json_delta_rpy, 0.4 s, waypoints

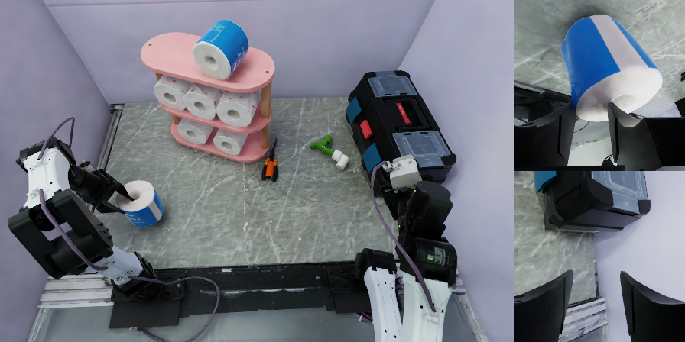R 153 -401 229, 80 -42 -43, -9 -79 61, 55. L 205 369 133, 10 -29 -95, 76 -59 26, 35. Camera -155 12 860, 53 -3 -85, -4 -100 1

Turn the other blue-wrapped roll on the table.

{"right": {"position": {"x": 0.0, "y": -0.1, "z": -0.1}}, "left": {"position": {"x": -5.9, "y": -0.2, "z": -20.4}, "rotation": {"roll": 1.5, "pitch": -2.6, "yaw": 0.0}, "grip": 0.00}}
